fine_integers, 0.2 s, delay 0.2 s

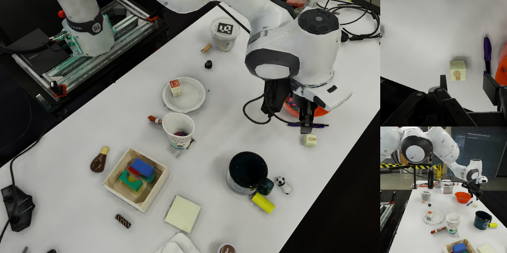R 775 175 110, 26 12 -96, -49 87 -3, 50. Camera 783 -306 764, -32 34 -88, 73 68 -1
77525,17527,10991,-7360,27555,646,5001

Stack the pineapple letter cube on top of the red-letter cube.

81248,19295,5887,-7972,27502,1222,4903
